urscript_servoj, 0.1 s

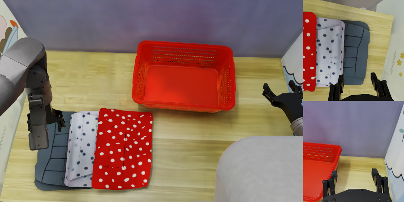R joints -22 9 4 -120 9 24 7, 462 -231 218, 95 14 -27, 14 -99 -2, 72. L joints -119 71 137 -93 7 -59 -77, 332 443 194, -20 14 -97, -18 97 18, 57. Camera 28 147 980, 45 0 -89, 0 -100 0
servoj([-0.3925, 0.1584, 0.0639, -2.0976, 0.1615, 0.4249, 0.1253]) # right
rq_move(0) # right
servoj([-2.0687, 1.2348, 2.3960, -1.6179, 0.1234, -1.0294, -1.3508]) # left
rq_move(55) # left

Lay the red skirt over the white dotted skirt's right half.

servoj([-2.0806, 1.2380, 2.4058, -1.6134, 0.1137, -1.0210, -1.3725]) # left
rq_move(54) # left
